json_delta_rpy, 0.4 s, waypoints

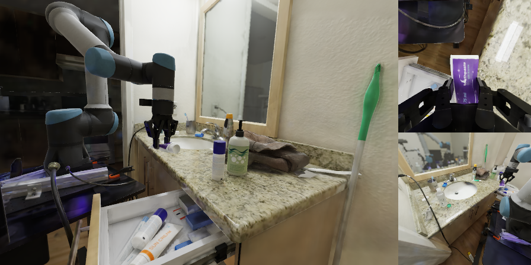R 382 190 83, -3 0 -100, 2 100 0, 36. Camera 846 -189 217, -61 78 -15, 79 62 4

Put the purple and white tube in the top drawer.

{"arm": {"position": {"x": 88.5, "y": -157.5, "z": -106.4}, "rotation": {"roll": -0.4, "pitch": 0.8, "yaw": -34.3}, "grip": 0.00}}
